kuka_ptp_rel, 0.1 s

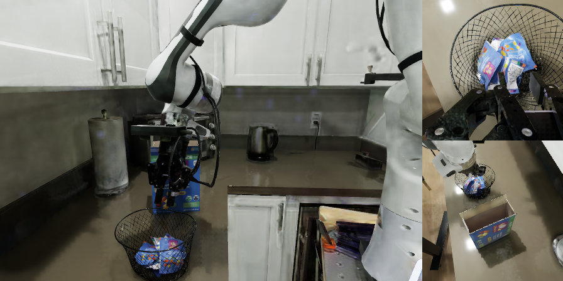R joints 5 14 -7 -130 39 136 65, 518 50 162, -1 42 -91, 99 -10 -6, 34. Camera 204 519 447, 36 -90 -23, -93 -37 0

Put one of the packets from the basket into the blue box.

PTP_REL {A1 -0.09, A2 0.01, A3 0.11, A4 -0.09, A5 -0.01, A6 0.46, A7 -0.06}
GRIP(32.8)
